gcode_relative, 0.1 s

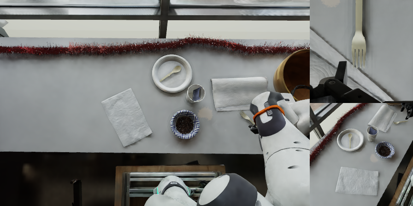R 335 -394 118, 2 2 -100, -73 68 0, 88. Camera 265 83 940, 19 0 -98, -1 -100 0

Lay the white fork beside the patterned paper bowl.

G91 G1 X-0.3 Y-2.9 Z-3.1 A0.0 B0.0 C0.0 S87.3
